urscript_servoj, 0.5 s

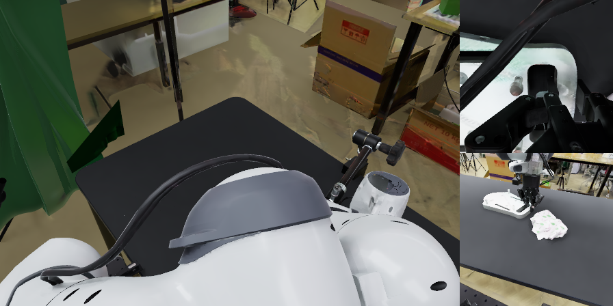R joints -55 49 47 -117 -55 137 -141, 558 -67 20, -3 1 -100, -21 -98 -1, 21. Camera 114 -258 817, 41 60 -68, 83 -56 0
servoj([-0.9668, 0.8594, 0.8274, -2.0362, -0.9594, 2.3981, -2.4588])
rq_move(190)

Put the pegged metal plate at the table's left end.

servoj([-1.0267, 0.6571, 0.8310, -2.2825, -0.9199, 2.5448, -1.9480])
rq_move(255)
